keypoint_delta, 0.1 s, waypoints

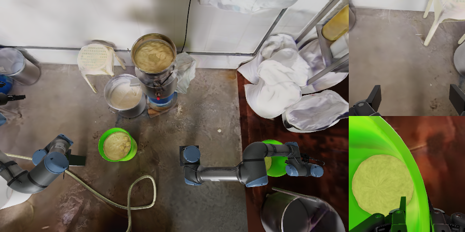R 919 1480 51, 4 98 21, 94 3 -33, 24. L -999 1076 445, -3 88 47, 100 0 5, 88. Camera 1772, 1 96 28, 100 -1 0

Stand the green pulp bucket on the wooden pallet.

R518513493499499501490501504 L500500500504500500496500500
